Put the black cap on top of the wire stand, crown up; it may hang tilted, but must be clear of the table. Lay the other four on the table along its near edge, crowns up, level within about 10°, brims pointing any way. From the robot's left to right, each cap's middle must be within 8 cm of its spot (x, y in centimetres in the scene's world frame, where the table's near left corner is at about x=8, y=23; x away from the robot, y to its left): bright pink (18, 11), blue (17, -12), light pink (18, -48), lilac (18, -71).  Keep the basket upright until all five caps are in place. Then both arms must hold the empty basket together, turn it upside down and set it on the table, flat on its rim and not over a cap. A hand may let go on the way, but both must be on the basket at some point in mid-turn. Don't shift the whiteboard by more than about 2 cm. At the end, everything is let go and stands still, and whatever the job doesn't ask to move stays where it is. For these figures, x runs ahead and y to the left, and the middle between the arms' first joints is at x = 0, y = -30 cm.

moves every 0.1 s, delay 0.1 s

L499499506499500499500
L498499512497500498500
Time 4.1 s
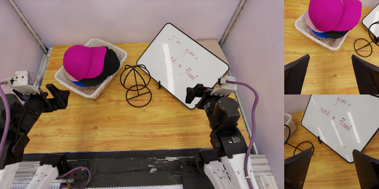C561 R557652336495522597597526499085 L419638327509530595598480497086

L495497526494499495500
L493492537493499493500
L495483532497500493500
L496477534499501492500
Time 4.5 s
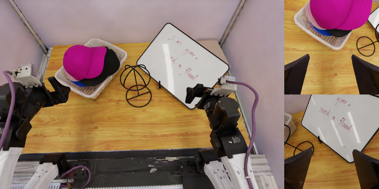C561 R557652336495522597597526499085 L416643334508542590597476502086

L496474535500502491500
L493469541501501490500
L491472546499501490500
L491479545498502489500
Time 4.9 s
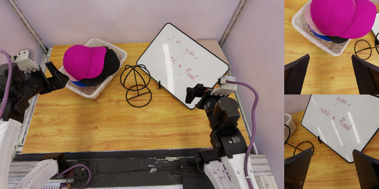C561 R557652336495522597597526499085 L413643346512549586595469505086

L490481544497502489500
L490479542498503489500
L490480541497503488500
L491483538497503488500
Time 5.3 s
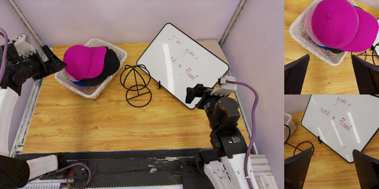C561 R557652336495522597597526499085 L407642363518555582590458508086

L494486525498502491500
L496486519498502492500
L497484515499503493500
L495482518500502493500
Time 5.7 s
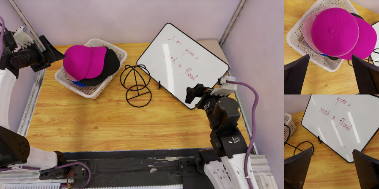C561 R557652336495522597597526499085 L405643371523557579587452509086

L494486516500501494500
L496489511499501495500
L497487508500501496500
L497485507501501496500
